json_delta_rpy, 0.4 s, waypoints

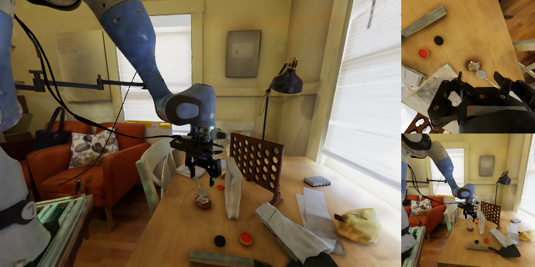R 507 36 104, -1 0 -100, -48 88 0, 88. Camera 305 -422 404, 38 90 -22, 92 -39 1

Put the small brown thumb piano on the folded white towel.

{"arm": {"position": {"x": 0.8, "y": 1.2, "z": -92.3}, "rotation": {"roll": 0.1, "pitch": 0.2, "yaw": 0.0}}}
